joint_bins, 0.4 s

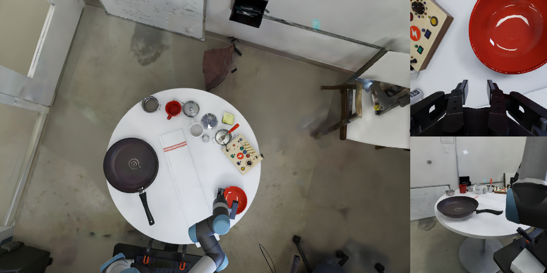R joints -224 -62 109 -147 -74 41, 575 -280 125, 32 7 -95, -94 -10 -32, 30. Camera 777 -140 1508, 5 1 -100, 28 -96 0

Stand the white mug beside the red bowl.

167 150 77 167 106 182 104
